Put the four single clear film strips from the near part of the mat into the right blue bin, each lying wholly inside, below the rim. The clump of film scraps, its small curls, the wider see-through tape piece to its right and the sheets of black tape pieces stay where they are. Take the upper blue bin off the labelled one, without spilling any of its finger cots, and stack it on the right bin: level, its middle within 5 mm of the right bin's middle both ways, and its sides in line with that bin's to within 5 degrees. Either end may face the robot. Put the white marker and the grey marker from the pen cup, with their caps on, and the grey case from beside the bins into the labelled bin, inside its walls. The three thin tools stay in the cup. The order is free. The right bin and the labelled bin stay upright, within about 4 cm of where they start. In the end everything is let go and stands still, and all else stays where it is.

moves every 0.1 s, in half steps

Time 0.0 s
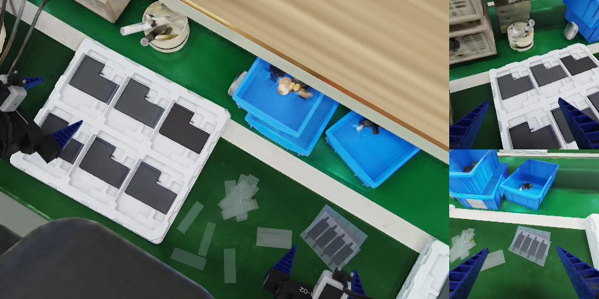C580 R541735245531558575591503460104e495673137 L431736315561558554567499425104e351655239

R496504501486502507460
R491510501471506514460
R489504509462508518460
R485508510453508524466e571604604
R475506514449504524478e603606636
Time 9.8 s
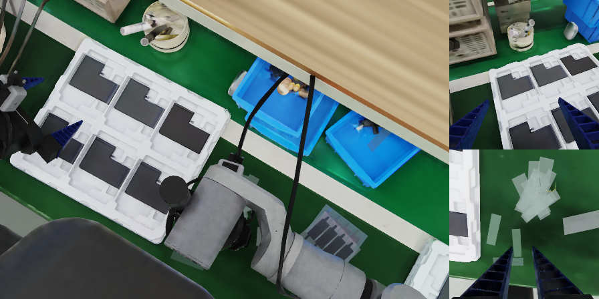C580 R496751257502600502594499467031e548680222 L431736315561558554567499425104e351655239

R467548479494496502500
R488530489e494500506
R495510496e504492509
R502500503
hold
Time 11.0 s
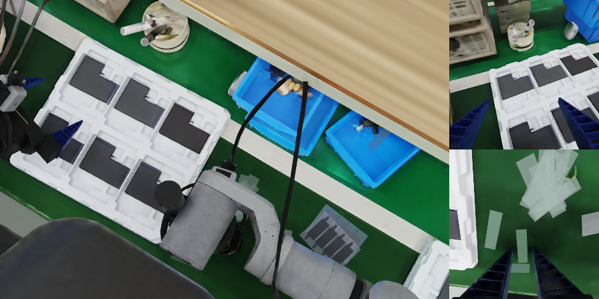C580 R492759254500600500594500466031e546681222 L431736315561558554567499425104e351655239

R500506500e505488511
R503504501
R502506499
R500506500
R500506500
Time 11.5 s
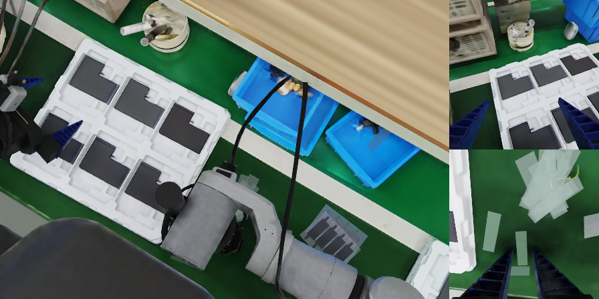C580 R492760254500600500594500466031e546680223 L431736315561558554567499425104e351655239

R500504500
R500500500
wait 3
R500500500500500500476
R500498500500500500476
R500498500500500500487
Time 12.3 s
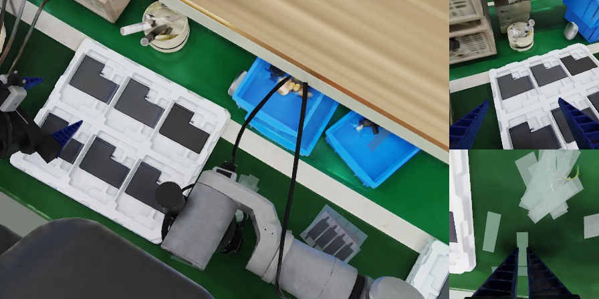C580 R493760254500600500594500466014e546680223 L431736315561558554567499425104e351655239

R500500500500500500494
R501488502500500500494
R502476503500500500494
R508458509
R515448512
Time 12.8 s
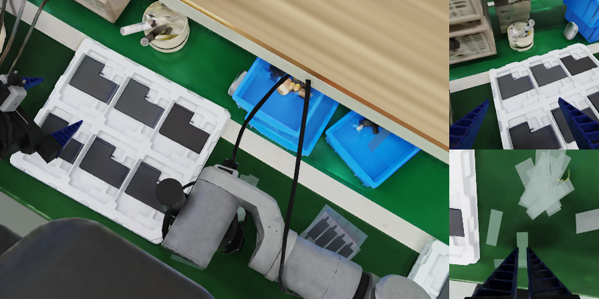C580 R493755255500600499594500466014e548678224 L431736315561558554567499425104e351655239

R510466512e515474516
R504490507e508484512
hold
hold
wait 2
R515486512503502498490
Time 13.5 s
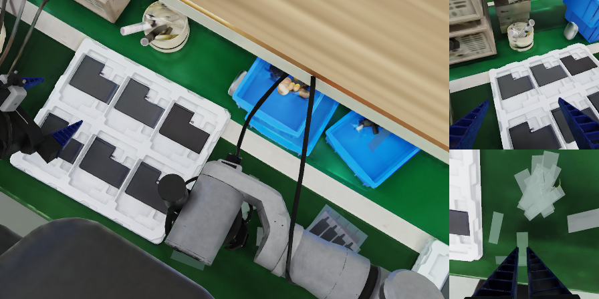C580 R495752256500600500594500466014e550675226 L431736315561558554567499425104e351655239

R531474525507504496490
R564458547517508489490
R588452557523512485490
R608456556535516480490e557452477
R615464551540520476490e555456464
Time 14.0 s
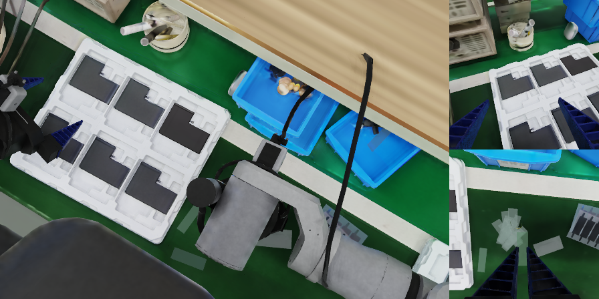C580 R516742269515597520589496455014e560667222 L431736315561558554567499425104e351655239

R618468545540518476490
R615470544540518476490
R617474540537520476490
R614476542535518477490
R614484550531516482490
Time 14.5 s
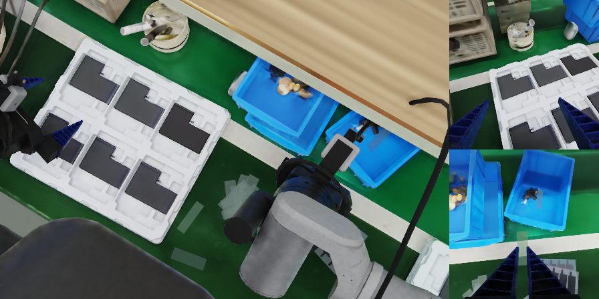C580 R547734282539579548579497439014e568662211 L431736315561558554567499425104e351655239

R616492553526514485490
R611510556520512487490e501514476
R599528557515510490490e490526488
R568558542508508495490
R546574530502504496490
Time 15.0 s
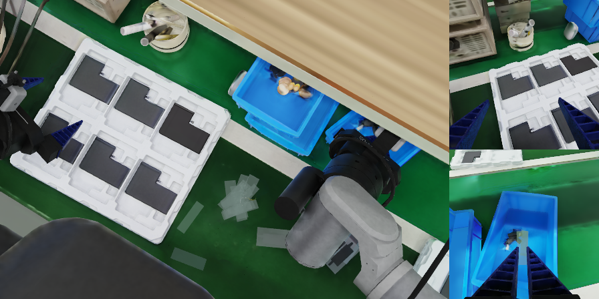C580 R570741296550567555574500433014e568665207 L431736315561558554567499425104e351655239

R523576516
R519564511
R508536504500502500518
R502514499500502500518e492514496
R498502501500500500514
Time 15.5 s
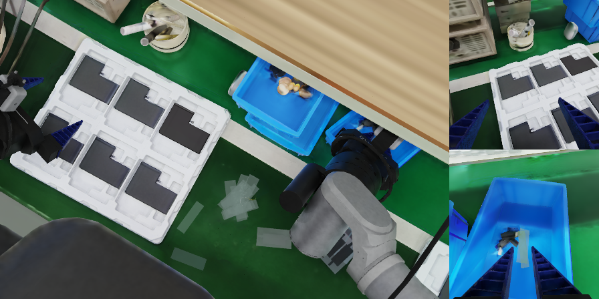C580 R573751298551567555574499432029e564670209 L431736315561558554567499425104e351655239

hold
hold
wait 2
R492478491
R483454482
R453434461494498506500
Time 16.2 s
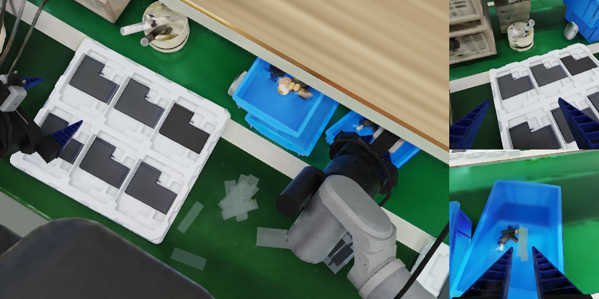C580 R570746294550568553573499432030e565669208 L431736315561558554567499425104e351655239

R424426447487498513500
R395452442482504524507
R381480439476508530507e484518513
R377502437481524534500e464546519
R384510440489540534500
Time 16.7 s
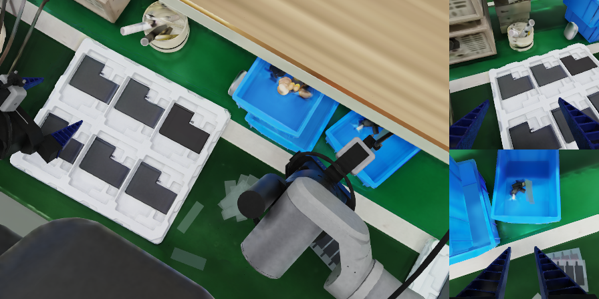C580 R543739278538586535563504422037e563671209 L431736315561558554567499425104e351655239

R389516441489548531500
R397516445493550529500
R397518445494550528500
R398520443491552527500e453538509
R396520444493552529500e468520514
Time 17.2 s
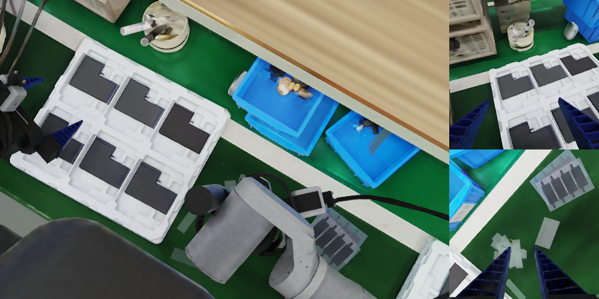C580 R516744263524596513517509402037e550683212 L431736315561558554567499425104e351655239

R400518446493550526500
R400518446493548526500
R398520443493550529500
R403528444493546526500e469530470
R408538448495540522500e475524469
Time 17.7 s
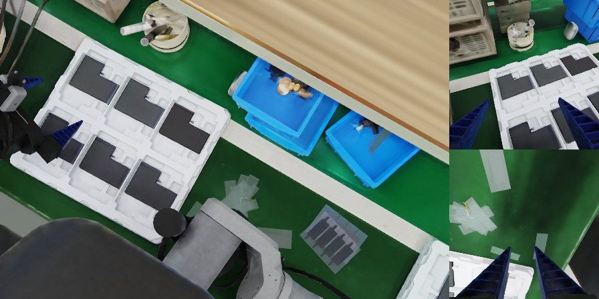C580 R493749251506600502474503404037e542690209 L431736315561558554567499425104e351655239

R439546461496522512500
R461550470497508507500
R486530485
R495510492e505496504
Re507494510
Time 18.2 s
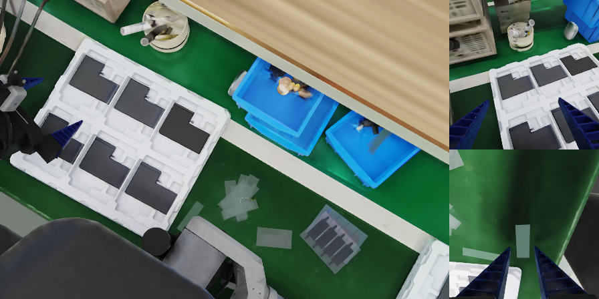C580 R483757245499600500464500407037e539693204 L431736315561558554567499425104e351655239

hold
hold
hold
R502506499499502498500
R501510497
R501512497
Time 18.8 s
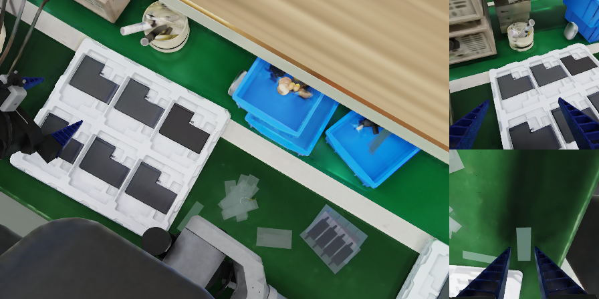C580 R484758245500600500463500407037e539692205 L431736315561558554567499425104e351655239

R498510497e515490512
R499508498e518486517
R504506502
R502504499
R500504500
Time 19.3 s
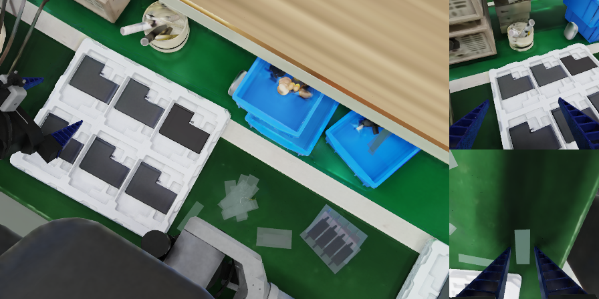C580 R484760245500600499463500407037e541691207 L431736315561558554567499425104e351655239

R500504500e512490514
R499506498e514486517
R503504501
R500500500
hold
